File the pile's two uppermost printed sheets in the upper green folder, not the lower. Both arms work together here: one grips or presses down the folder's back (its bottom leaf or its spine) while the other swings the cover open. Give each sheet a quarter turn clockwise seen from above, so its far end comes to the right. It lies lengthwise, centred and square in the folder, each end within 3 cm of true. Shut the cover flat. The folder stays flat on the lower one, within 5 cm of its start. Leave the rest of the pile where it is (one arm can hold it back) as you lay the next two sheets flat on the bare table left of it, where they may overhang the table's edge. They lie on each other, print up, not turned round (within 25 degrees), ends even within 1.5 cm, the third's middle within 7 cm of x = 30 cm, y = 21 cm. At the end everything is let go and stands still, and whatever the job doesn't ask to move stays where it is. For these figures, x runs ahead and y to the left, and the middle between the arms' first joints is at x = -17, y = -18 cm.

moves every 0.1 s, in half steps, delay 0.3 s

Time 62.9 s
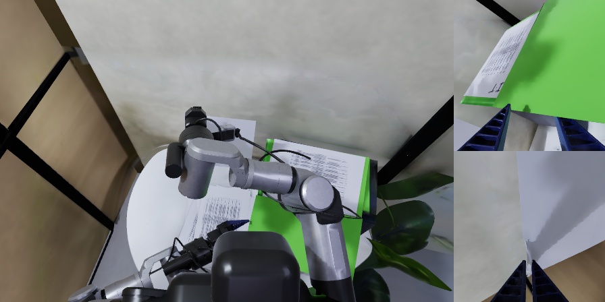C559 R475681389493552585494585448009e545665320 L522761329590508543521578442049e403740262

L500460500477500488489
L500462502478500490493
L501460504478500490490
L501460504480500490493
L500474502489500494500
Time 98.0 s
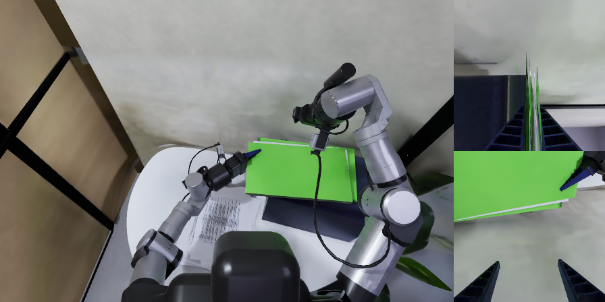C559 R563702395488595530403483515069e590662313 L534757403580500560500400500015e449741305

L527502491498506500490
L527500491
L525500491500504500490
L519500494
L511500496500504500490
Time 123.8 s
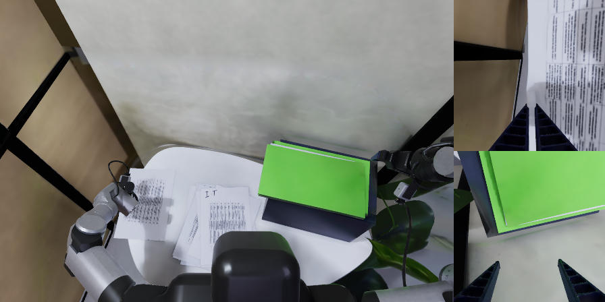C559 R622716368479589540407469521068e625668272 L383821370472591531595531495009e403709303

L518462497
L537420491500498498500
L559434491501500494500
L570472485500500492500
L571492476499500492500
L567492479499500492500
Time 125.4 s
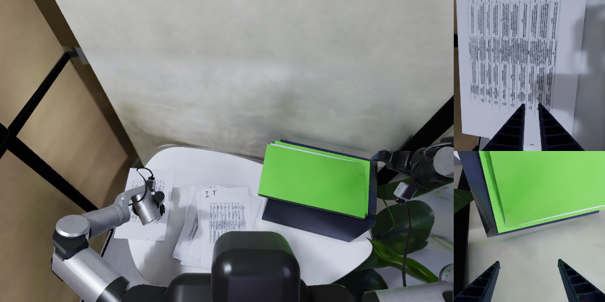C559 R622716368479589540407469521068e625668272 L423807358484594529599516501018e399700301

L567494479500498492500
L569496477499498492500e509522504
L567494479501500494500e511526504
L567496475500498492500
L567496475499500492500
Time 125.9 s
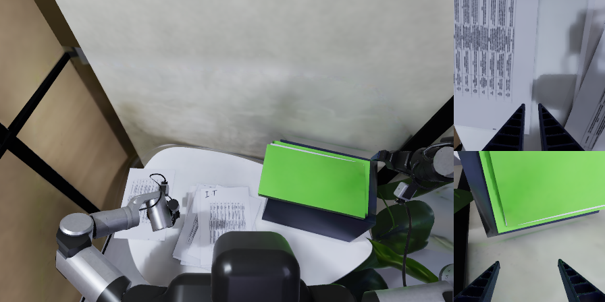C559 R622716368479589540407469521068e625668272 L440806352491595529600509502018e401702303

L567498477499500494500
L568498481501498494500
L568500481501500494500
L539500491
L535504493500500498500
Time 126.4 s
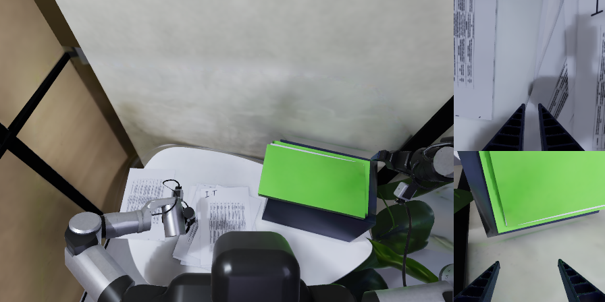C559 R622716368479589540407469521068e625668272 L457805346496596529600503505018e405707306

L538508495
L542508494500500498500e523530506
L520504498e510520500
L516508499
L516510501
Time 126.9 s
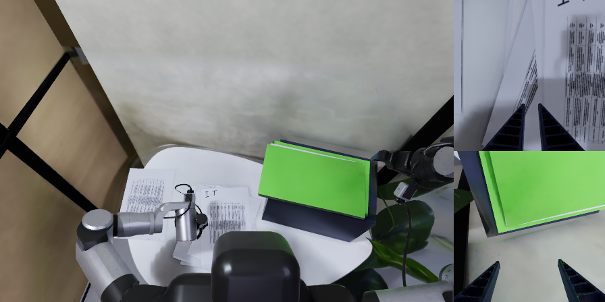C559 R622716368479589540407469521068e625668272 L468806344499596529600500504018e411712309

L518508499
L512508500
L511506502
L508506500
L508506500
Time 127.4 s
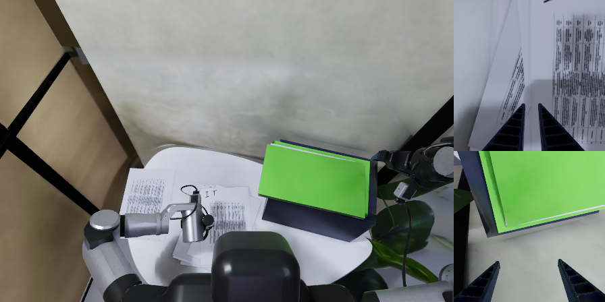C559 R622716368479589540407469521068e625668272 L473808343499596529600500505018e414716310

L508506500
L506504501
L502502502
hold
hold
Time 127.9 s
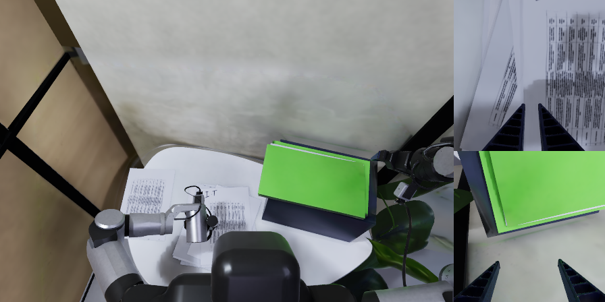C559 R622716368479589540407469521068e625668272 L475809343499596529600500505018e416717311

hold
L492526501
L486550503500502500500
L485556497
L487548498
L496530499
L498516498
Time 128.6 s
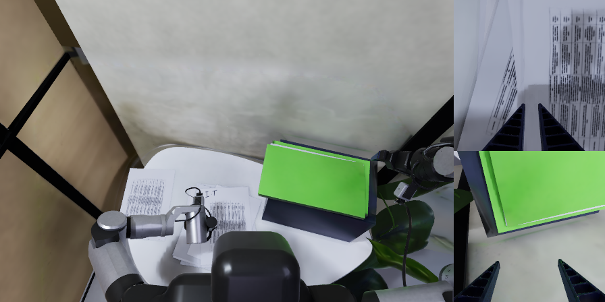C559 R622716368479589540407469521068e625668272 L473816344499596529600500504018e417719310

L500510500
L500510498
L500508498500502500482
L502504498500502500482
L500502498500500500491
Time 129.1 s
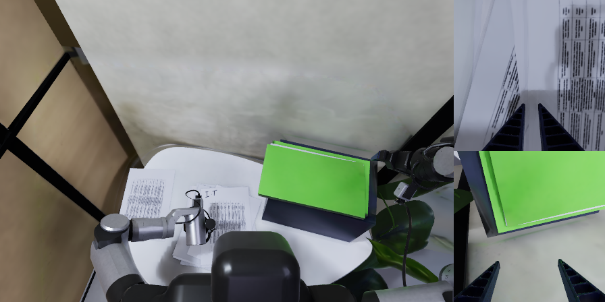C559 R622716368479589540407469521068e625668272 L472821344499596529600500504018e418722309

L500502498500500500492
L500502498500500500492
L496486499
L491470498
L492460501
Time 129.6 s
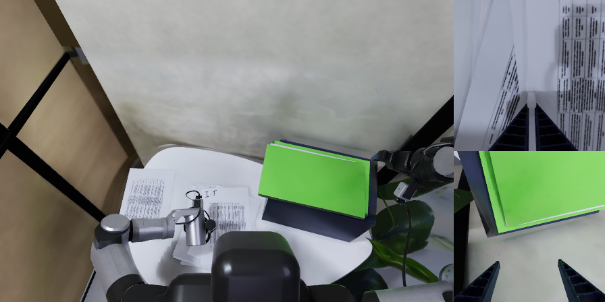C559 R622716368479589540407469521068e625668272 L472821344499596529600500503009e417722309

L494460501
L498476502e489496494
L500492502e495506493
hold
hold
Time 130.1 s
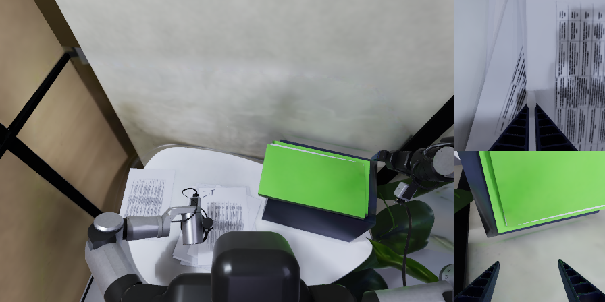C559 R622716368479589540407469521068e625668272 L470814344499596530600500503009e414719309

hold
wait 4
L473498509500500502492
L444498517499502506492
L431498521500500508492
L433498523499500506492
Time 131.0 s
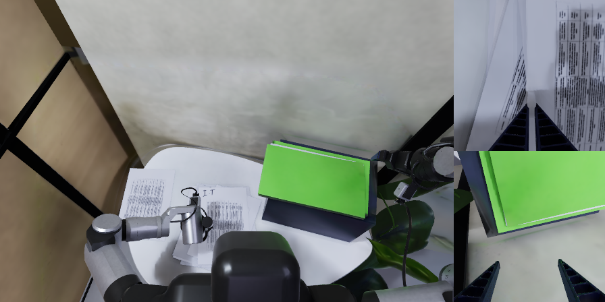C559 R622716368479589540407469521068e625668272 L467813345498596529600501502009e412717307

L431498521499502506492
L429496524501500508492
L431498521501500506492e476490480
L433498521499500506492e476492480
L431500521499500506492
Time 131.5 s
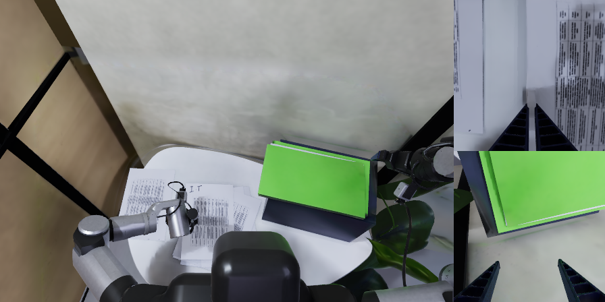C559 R622716368479589540407469521068e625668272 L451813350493595529600507501009e406713304

L433498523501500506492
L429498522500498508492
L431500521500500508492
L431500523501500508492
L429500524501500508492
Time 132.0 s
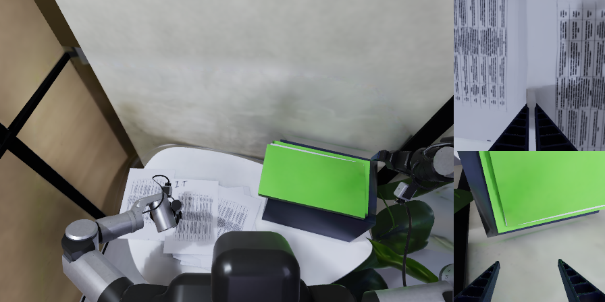C559 R622716368479589540407469521068e625668272 L434812355487595529599513499009e401710301

L429502524499500506492
L429502522499500506492
L429500524501500508492e494506491
L429502524501500508492e496508491
L429504524501500508492
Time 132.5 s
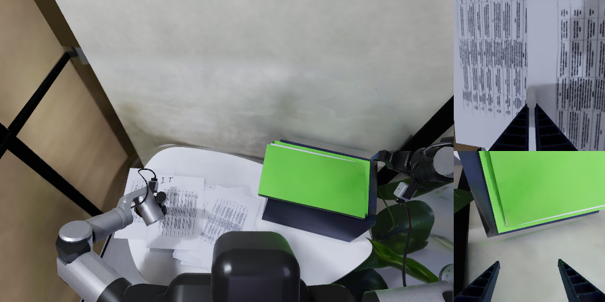C559 R622716368479589540407469521068e625668272 L416812361482594529598520497009e399708299

L432502525500500508492
L431504523500500508492
L433504525501500508492
L458502514
L465508511
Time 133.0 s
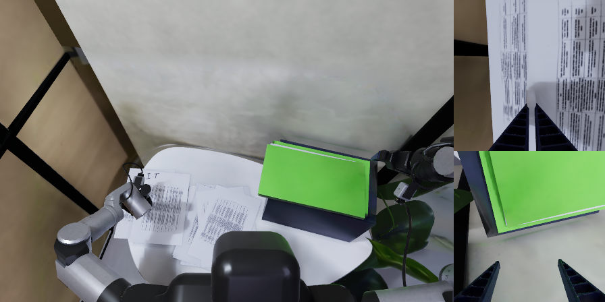C559 R622716368479589540407469521069e625668272 L399813367476592530596527495009e399708298

L465516511500500502492
L459516508
L474512505500500502492
L480512502
L486516501
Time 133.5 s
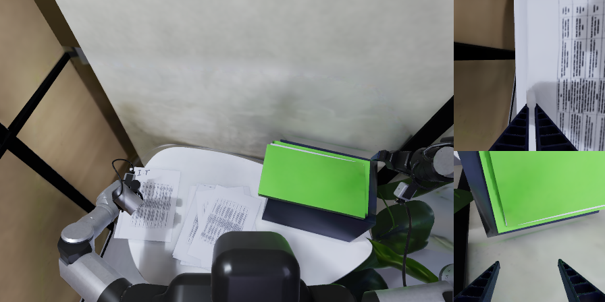C559 R622716368479589540407469521068e625668272 L389815370473591530595530495009e400710299

L485516499
L488512500
L490510500
L490510500
L490510500
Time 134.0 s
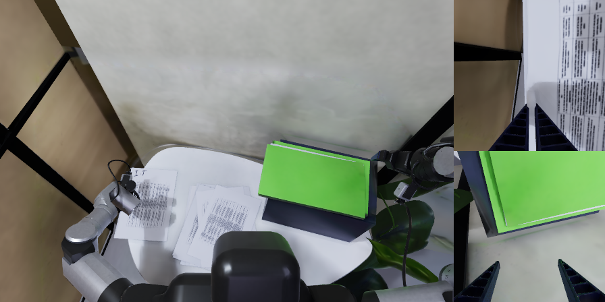C559 R622716368479589540407469521068e625668272 L385818370472591531595531495009e401713299

L490510500
L494508499
L496504501
hold
hold
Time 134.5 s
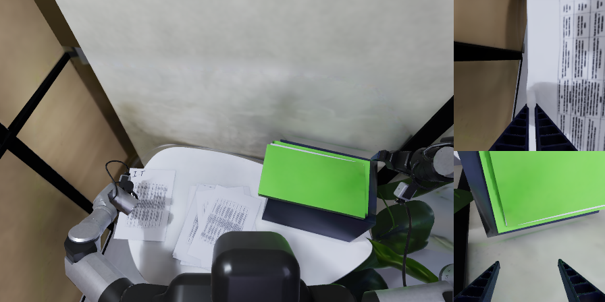C559 R622716368479589540407469521068e625668272 L383820370472591531595531495009e402714300

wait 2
L500502500500500500514
L500502500500500500510
L512458500500500500507
L524414499
L538394505502502500518
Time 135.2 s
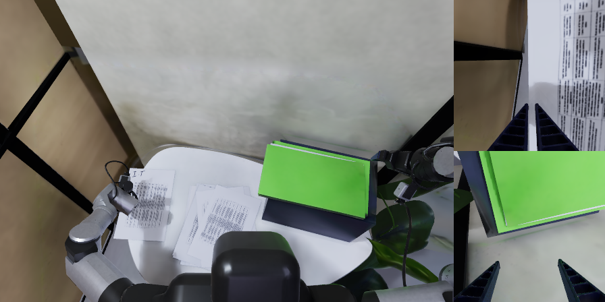C559 R622716368479589540407469521068e625668272 L383821370472591531595531495018e401712299

L547400503502502500518
L547402501500502500529
L547400501500502500521
L529440503502502500511
L511482502e495500495
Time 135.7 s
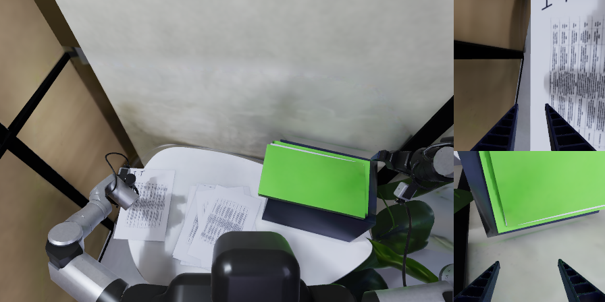C559 R622716368479589540407469521069e625668272 L391797369471591530595531496043e396701297

L502500498e497510496
hold
hold
hold
hold
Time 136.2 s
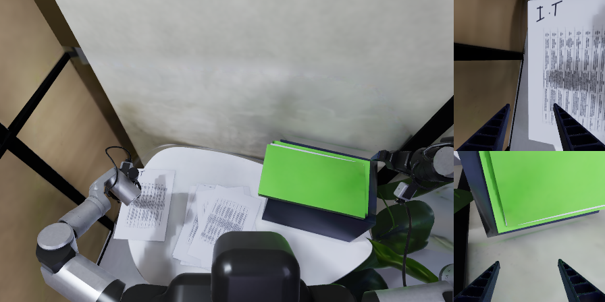C559 R622716368479589540407469521069e625668272 L394789370472591531595531496054e394696295

hold
hold
hold
hold
hold
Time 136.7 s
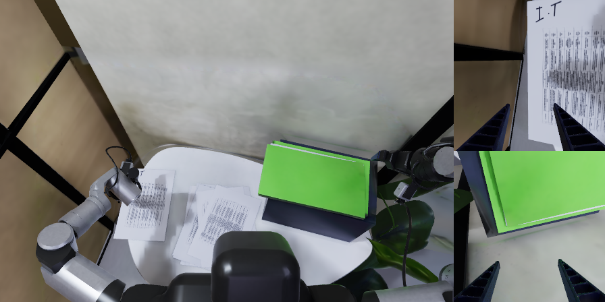C559 R622716368479589540407469521069e625668272 L394789370472591531595531495054e394696296

hold
hold
hold
hold
hold
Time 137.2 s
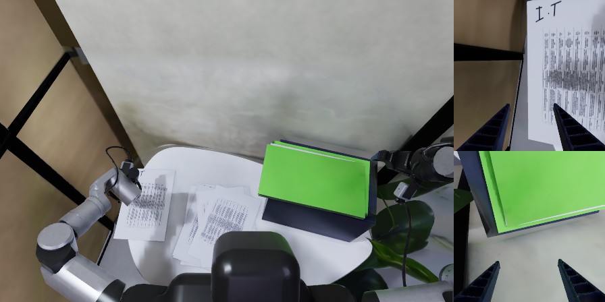C559 R622716368479589540407469521068e625668272 L394789370472591531595531495054e394696295

hold
hold
hold
hold
hold
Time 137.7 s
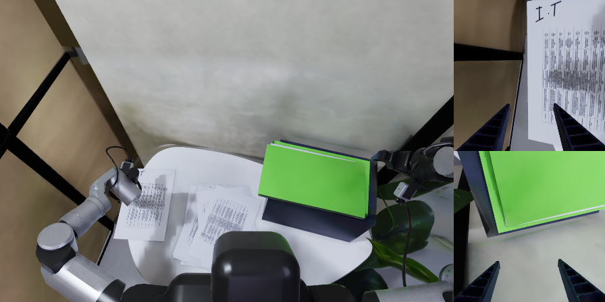C559 R622716368479589540407469521068e625668272 L394789370472591531595531495054e394696295

done
